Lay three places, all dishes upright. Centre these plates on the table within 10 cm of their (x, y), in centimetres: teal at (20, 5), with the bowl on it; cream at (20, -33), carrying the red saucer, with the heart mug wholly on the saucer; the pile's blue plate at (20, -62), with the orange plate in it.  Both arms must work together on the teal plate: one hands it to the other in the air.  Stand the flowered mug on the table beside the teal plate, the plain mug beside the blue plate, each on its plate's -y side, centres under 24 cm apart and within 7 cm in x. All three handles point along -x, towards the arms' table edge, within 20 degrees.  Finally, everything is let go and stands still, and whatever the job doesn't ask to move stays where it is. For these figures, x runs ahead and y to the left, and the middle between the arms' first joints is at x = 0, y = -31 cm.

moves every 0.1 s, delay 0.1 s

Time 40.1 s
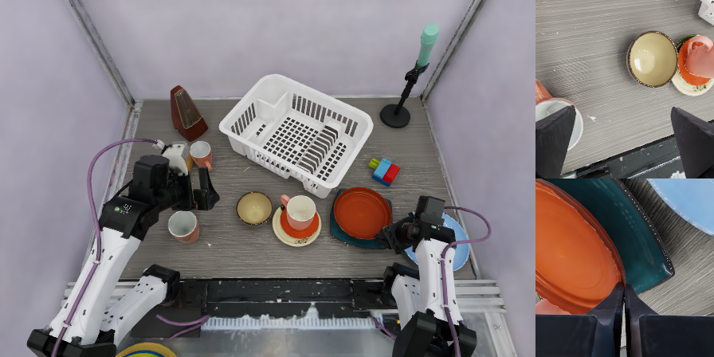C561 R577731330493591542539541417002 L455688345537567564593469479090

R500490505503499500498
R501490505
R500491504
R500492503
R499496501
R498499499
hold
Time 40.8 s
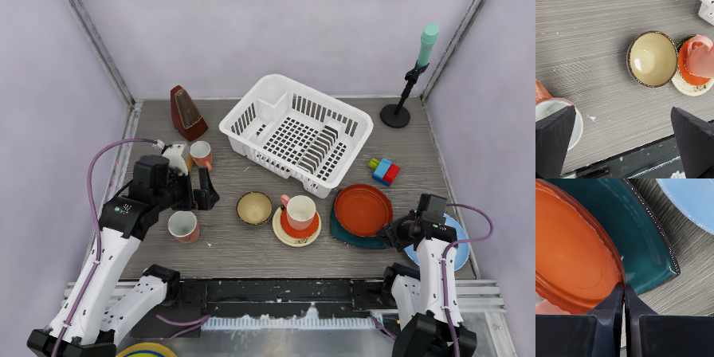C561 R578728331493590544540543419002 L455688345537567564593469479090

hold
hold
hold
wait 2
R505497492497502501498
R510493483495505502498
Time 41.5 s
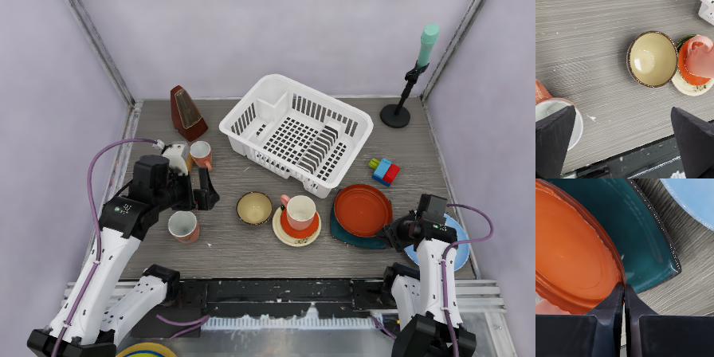C561 R577728331492590544539543419002 L455688345537567564593469479090

R524485480494512502498
R532479480495517501498
R539478479496523500498
R542480477496526500498
R543488474496529500498
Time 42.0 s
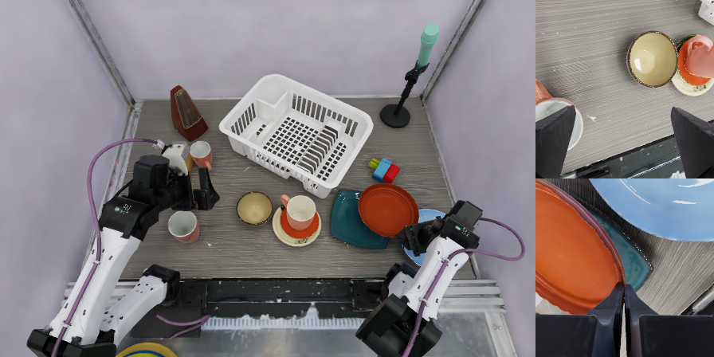C561 R592721325505591542516541410002 L455688345537567564593469479090

R545493473497529499498
R542503473498527497498
R541508473499524495498
R536516476499520495498
R532524478499517495498
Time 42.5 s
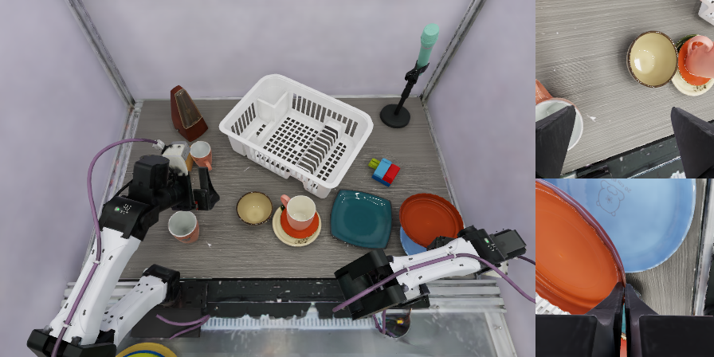C561 R609718314524591534478539411002 L455688345537567564593469479090

R519532486499511498498
R510535492499507499498
R505531497
R503528498500502500498
R501525499
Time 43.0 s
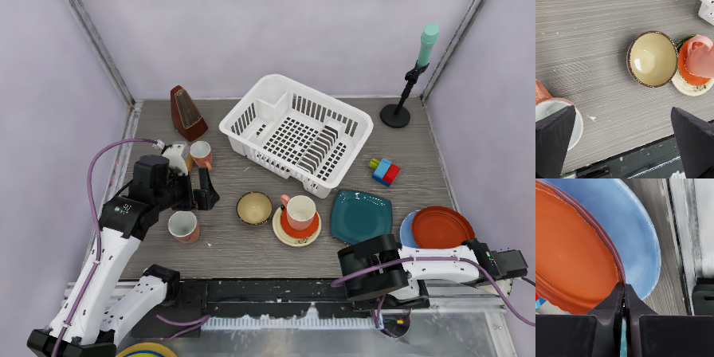C561 R615727310530591530467539414002 L455688345537567564593469479090

R500523499
R498520499499501501498
R497518499
R495515499499500503498
R491513499499500504498
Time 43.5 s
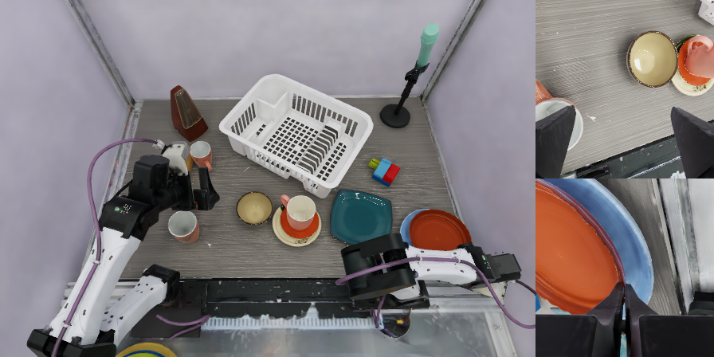C561 R615733309529591530466539414002 L455688345537567564593469479090

R491511499499500504498
R492510499499501503498
R492510499499501503514
R492510499499501503510
R493509499499500503508
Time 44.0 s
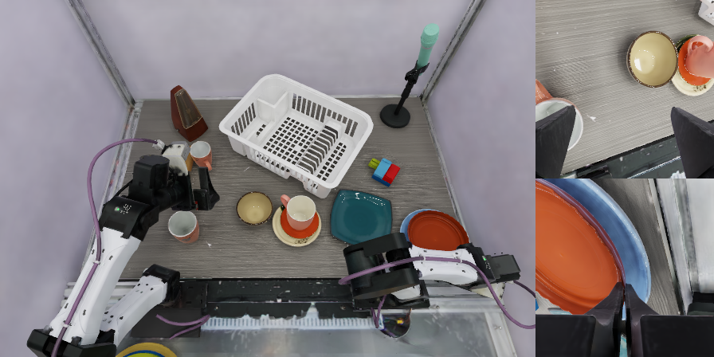C561 R614734309527592530465538414008 L455688345537567564593469479090

R493510498499501503500
R494508498
R497505499
R500502499
hold
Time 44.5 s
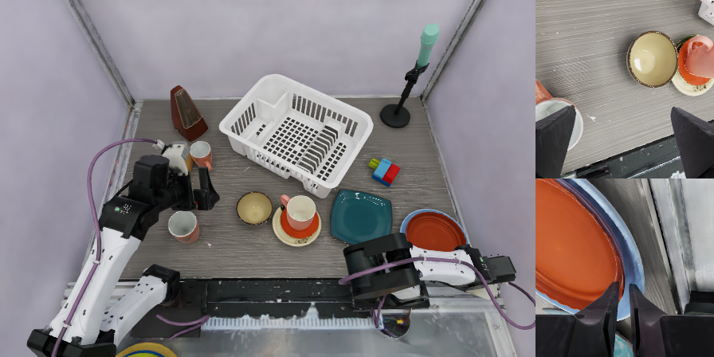C561 R612736309525592529464537414012 L455688345537567564593469479090

hold
hold
hold
hold
hold
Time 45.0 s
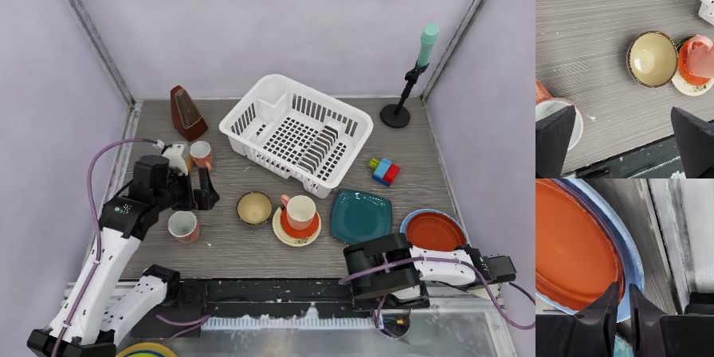C561 R613736309526592529463537415012 L455688345537567564593469479090

hold
R489493498500499505500 L485508486487486501460
R478486495499498509500 L471517471473473501460
R472470495497498512500 L457517460464458501460
R471454494494499514500 L450513455460449501484
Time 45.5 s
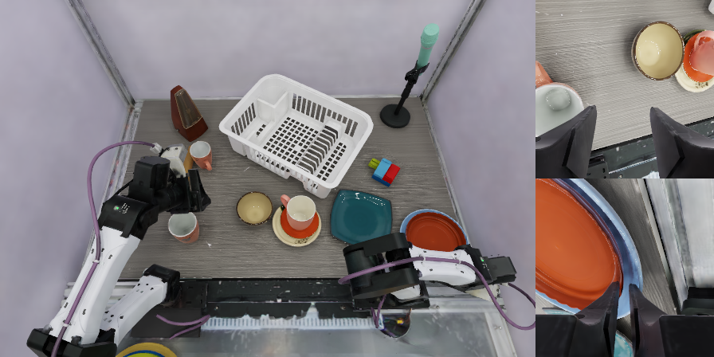C561 R611735308523593528462535415012 L451691342530575560594468493049

R475448505491497510522 L449511458460446502489
R478450515489495506522 L451512460461446503500
R480459527494492497516 L456522469463450505500
R486466530499493489500 L461530475465453505500
R490474524503494487500 L472535489476466504500
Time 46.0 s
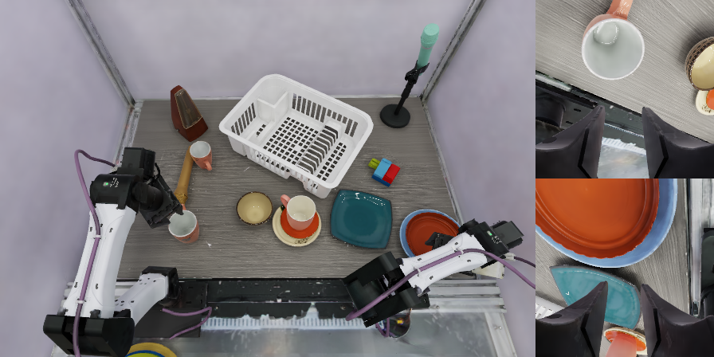C561 R604718315517596524473528408033 L434696333499596529578483560037

R492478520505494489500 L480539499486477503500
R496483512504496493500 L491529494491489502500
R498488507502496497500 L496515492494496501500
R500490504502497498500 L498505493496498501500
R502490503502498498500 L497503492496498501500
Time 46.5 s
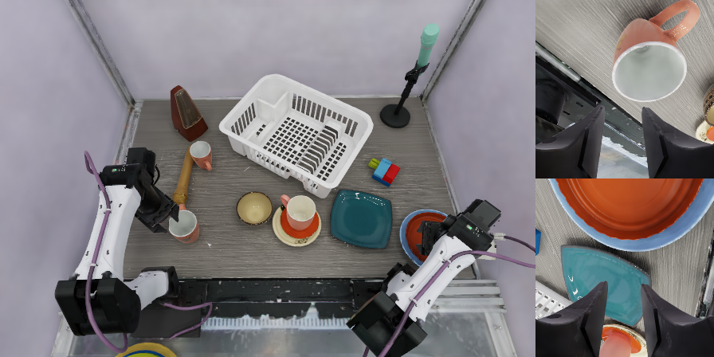C561 R600714321523593530485534407033 L430706331493599510563497577037

R502490503502498498500 L497503492496498501500
R502490503502498498500 L497503492496498501500
R502490503502498498500 L498503492496498501500
R501490503502498498500 L497503492496498501500
R501492502501498498500 L497503492496498501500
R499496501 L498503493497499501500
L499502494497499501500
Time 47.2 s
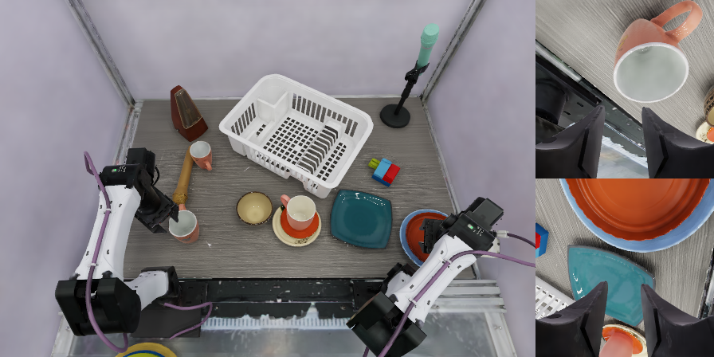C561 R601711322525591532487536408033 L429706331492599510563497578037

R498500499 L499501496
R498500499 L500500498
hold
hold
hold
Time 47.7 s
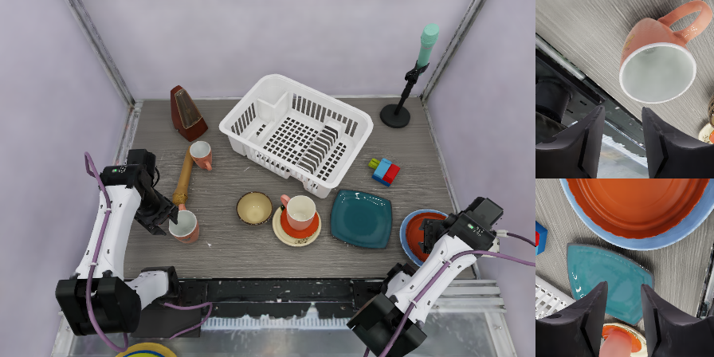C561 R601711322525592531487535407033 L429707330491599508562500579037

hold
hold
L498509508504501500500
L496519515508502501500
L497527513507501501500
L497527513508501501500
